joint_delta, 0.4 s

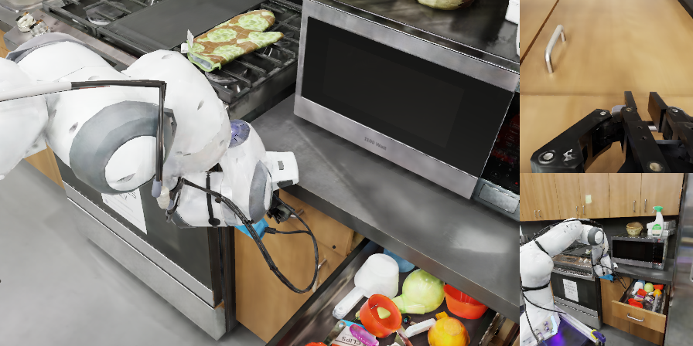R joints -6 62 9 -93 -44 178 33, 726 77 -110, 40 5 -91, -12 99 0, 21. Camera 127 -497 746, 52 54 -66, 73 -68 2

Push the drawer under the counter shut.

R493503512514503483481501
